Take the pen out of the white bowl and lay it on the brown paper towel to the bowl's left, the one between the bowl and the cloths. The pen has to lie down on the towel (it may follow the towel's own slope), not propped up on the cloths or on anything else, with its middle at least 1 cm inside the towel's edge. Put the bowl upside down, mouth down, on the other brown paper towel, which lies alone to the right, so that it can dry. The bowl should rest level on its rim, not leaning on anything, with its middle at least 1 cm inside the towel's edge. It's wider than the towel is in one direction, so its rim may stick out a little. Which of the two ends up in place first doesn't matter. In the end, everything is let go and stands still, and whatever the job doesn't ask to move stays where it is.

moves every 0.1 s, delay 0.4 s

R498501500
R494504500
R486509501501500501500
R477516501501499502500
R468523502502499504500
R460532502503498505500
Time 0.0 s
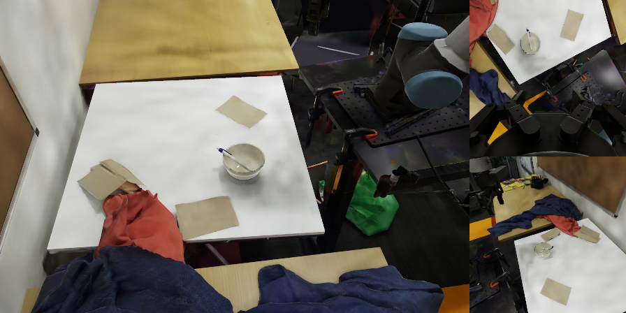C546 R548612461504600500539498592085

R453540501503498506500
R448547500504498506500
R444554499504498507500
R442561498504498508500
R441567496504498509500
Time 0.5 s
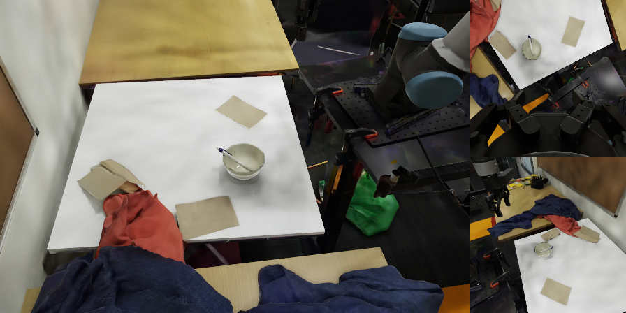C546 R539618461500600502538498592085

R442572494504498509500
R445576492505498510500
R450580491505498510500
R455582489505497511500
R462583488505497511500
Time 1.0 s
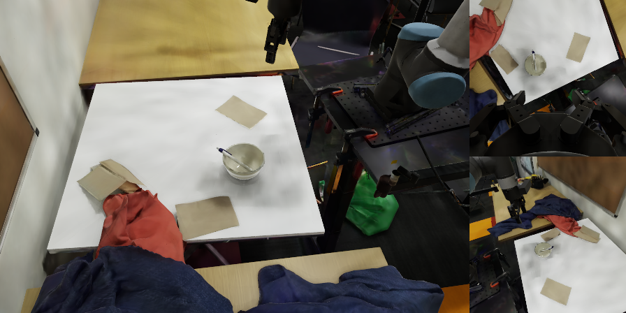C546 R523632461492600506537497593085

R469583487504497511500
R476581486504498511500
R484579486504498511500
R491576486503498511500
R497571486503498511500
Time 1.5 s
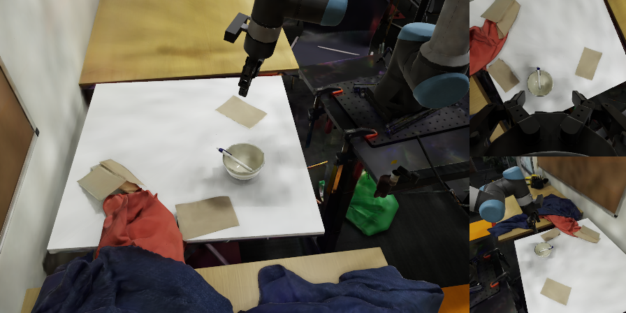C546 R506658458479597511534497594085

R503566486503498511500
R508560487503499511500
R512554488502499510500
R515548490502499509500
R517542491502499508500
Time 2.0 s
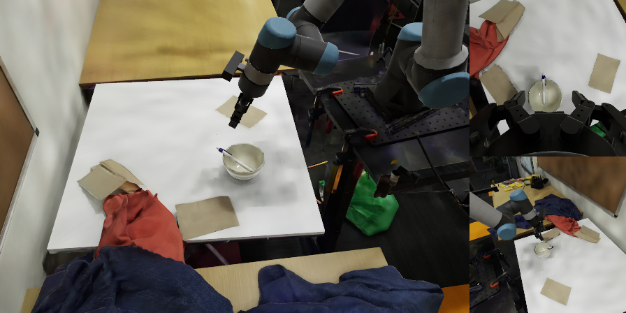C546 R501680454467594514533498594085

R518536493502499507500
R518531494501499506500
R516525495501499505500
R514520496501499504500
R511514497500500503500
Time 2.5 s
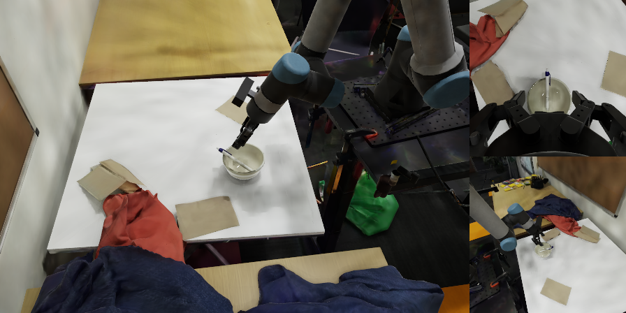C546 R504695451458589515532499595085

R509509498
R506506499
R505504499
R504503500
R504502500
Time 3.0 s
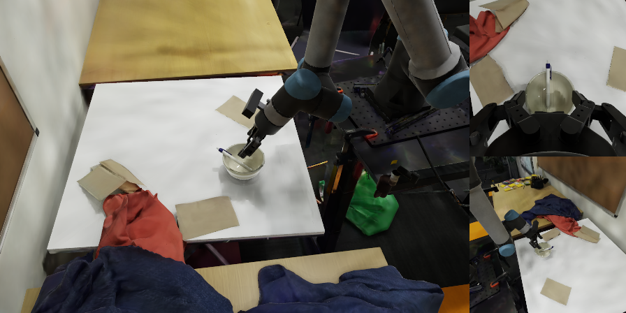C546 R507701449453587515531500595085

R503502500
R502501500
hold
hold
hold
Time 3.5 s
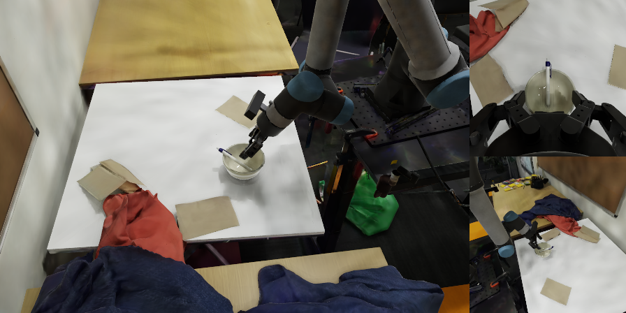C546 R508701449452587515532501595085

hold
R498504501501499500488
R496507501501499500488
R494512502500499500474
R492514503500499500474
R491516504500499500471
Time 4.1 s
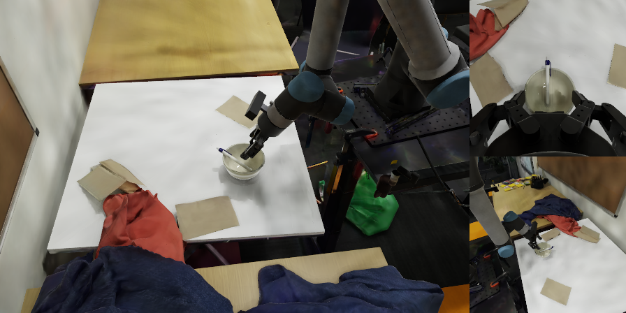C546 R508702449453587515532500595085

R490517504500500501472
R490516505500500501471
R490515504500500501472
R489516505500500500483
R488518505500500500485
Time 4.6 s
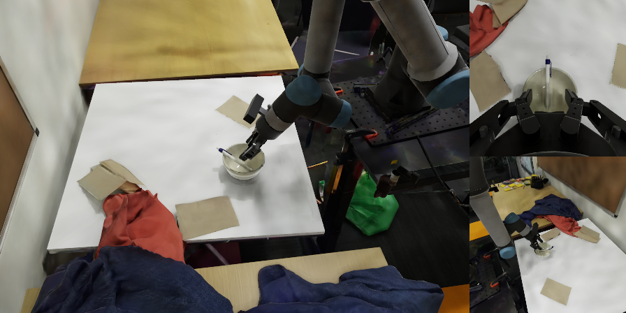C546 R507706450453587515530500595059

R487519505
R487520505
R489516504
R490514504
R491513504
